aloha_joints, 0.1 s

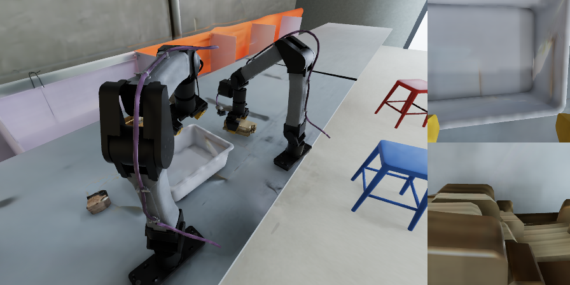R joints 7 98 59 -52 -3 -12, 276 -264 42, -3 5 -100, 33 -94 -6, 79. L joints -52 84 86 -71 -6 -56, 212 68 235, 30 -20 -93, 5 -97 23, 77. Camera -279 418 601, 58 -56 -60, -69 -72 0
[-0.903, 1.468, 1.494, -1.238, -0.112, -0.970, 0.83, 0.128, 1.713, 1.027, -0.903, -0.057, -0.206, 0.85]

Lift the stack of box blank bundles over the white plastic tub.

[-0.882, 1.419, 1.475, -1.097, -0.009, -1.005, 0.82, 0.089, 1.618, 1.294, -1.267, -0.254, -0.205, 0.79]
